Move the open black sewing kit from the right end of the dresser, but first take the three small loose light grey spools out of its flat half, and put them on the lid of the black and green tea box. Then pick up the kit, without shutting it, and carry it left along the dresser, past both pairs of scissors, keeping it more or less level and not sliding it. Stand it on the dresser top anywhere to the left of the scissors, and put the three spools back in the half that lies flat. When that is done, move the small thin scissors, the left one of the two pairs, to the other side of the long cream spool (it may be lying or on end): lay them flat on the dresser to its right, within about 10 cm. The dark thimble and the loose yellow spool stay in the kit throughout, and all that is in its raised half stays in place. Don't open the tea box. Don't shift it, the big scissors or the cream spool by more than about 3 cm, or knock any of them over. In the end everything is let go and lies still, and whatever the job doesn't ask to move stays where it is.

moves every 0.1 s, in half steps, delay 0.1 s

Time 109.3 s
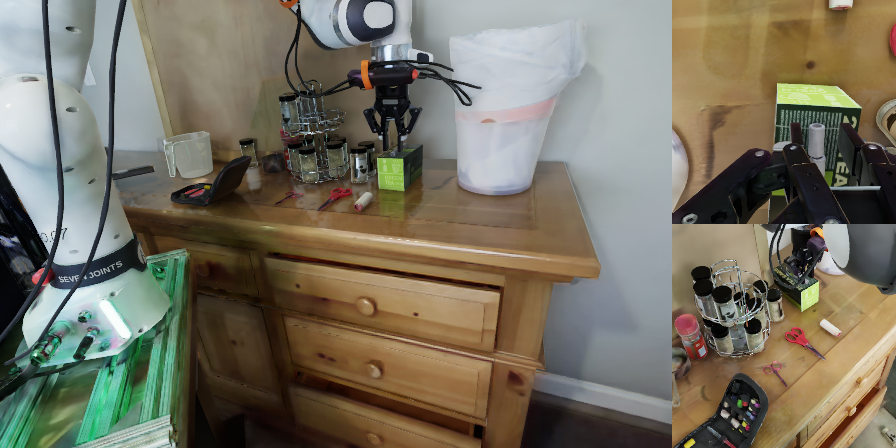C526 R530566463498600497411499545031e441451402

R500508502505500495500
R498502502505500495500
R498500500505500495500
R498500500505500495500
R496500499504500497469
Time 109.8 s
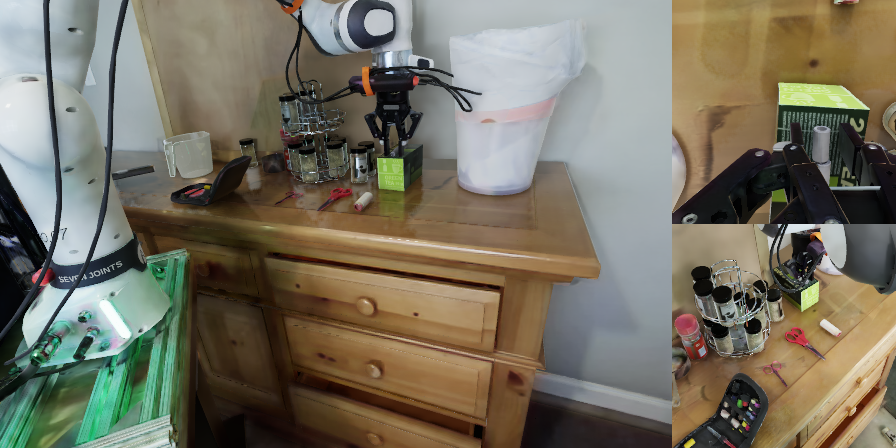C526 R531567464499600499411500545031e441452402

R493498495502500498469
R493498495502500500473
R495498495500500500483
R497498496500500500489
R498498498500500500489
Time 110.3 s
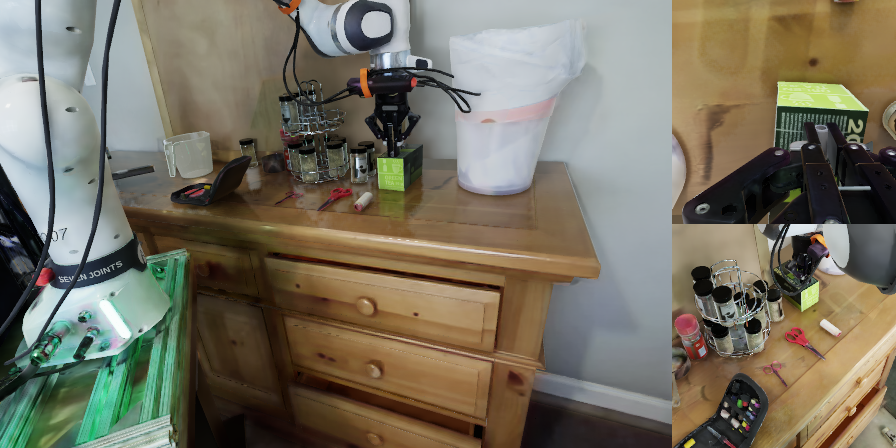C526 R530567464500600500411500545011e441451402

R500498500500500500489
hold
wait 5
R497478495
R492458489
R459424482
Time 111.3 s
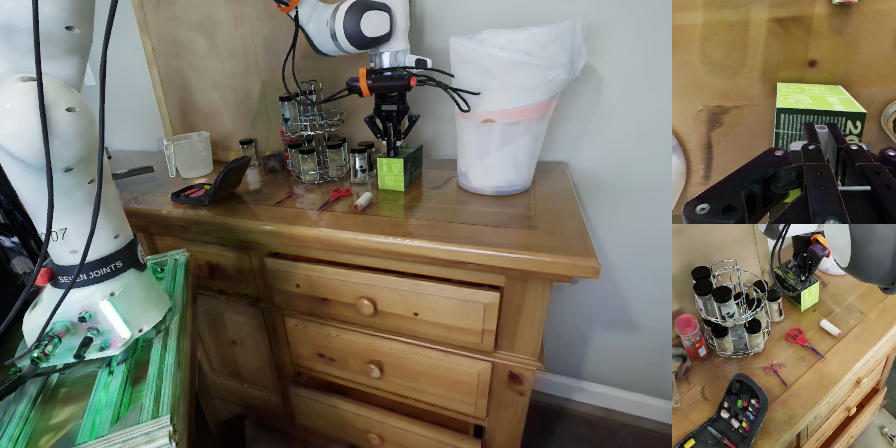C526 R530566464501600501411500545011e438449400

R427400473
R381392460
R350392450
R326406443494500501490
R315418439492500500490
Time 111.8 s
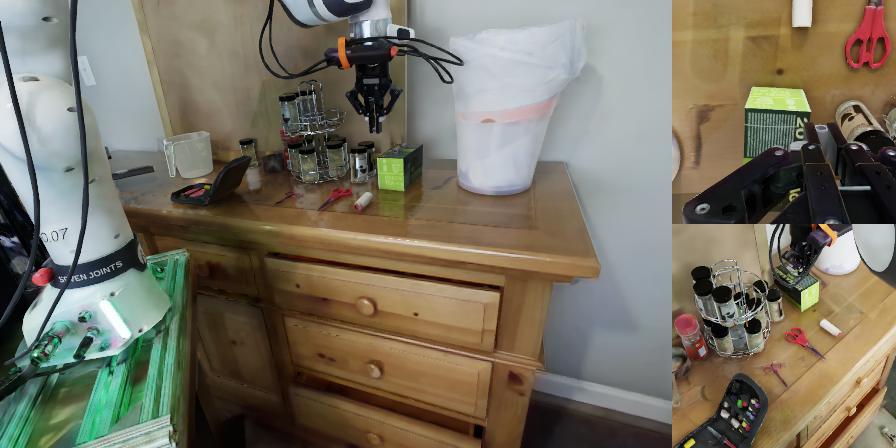C526 R514548461499600503410498544011e426441389

R310434440492498500490
R308444442493498497490
R308458453493498497490
R309468458495498497490
R312484472495498495490
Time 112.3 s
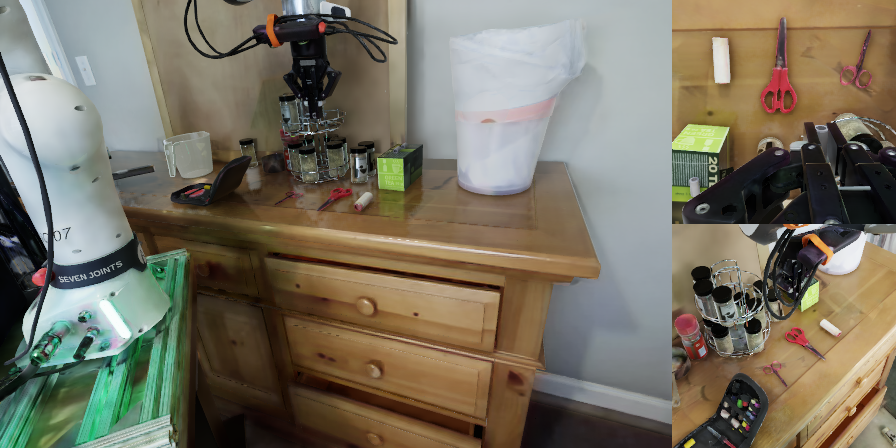C526 R480538456498600502408498540011e405434371

R315496484495500495490
R319516503497500496490
R322530519
R334550539500502500490
R346564557
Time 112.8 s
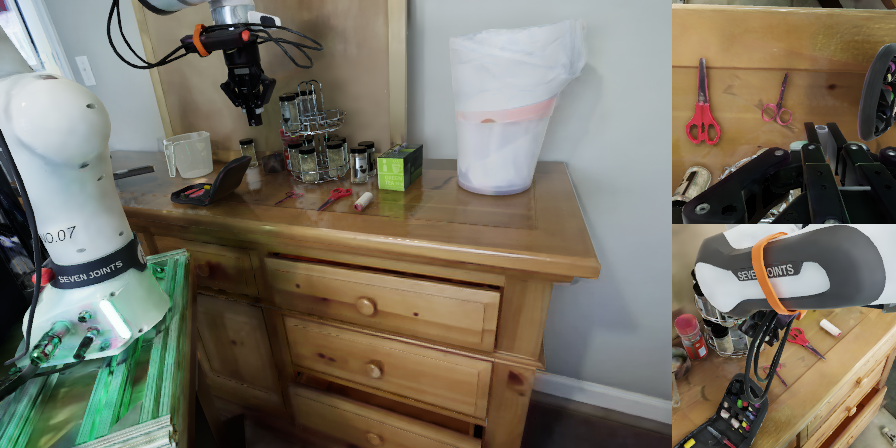C526 R446541458500600499407500537011e393435360

R362582572
R370594583
R381608593
R388620599499504504490
R402620596497504507490
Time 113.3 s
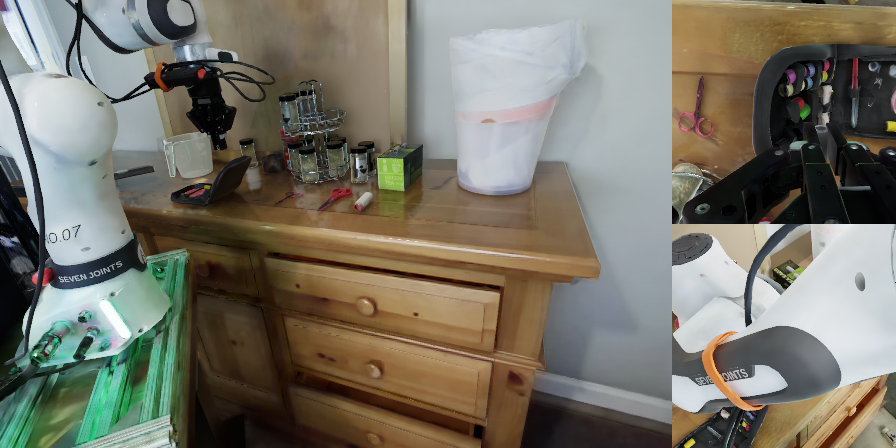C526 R421557469503600501407502536011e394435367

R417616593497504507490
R441594580497504505490
R459578568
R475556554
R485540544
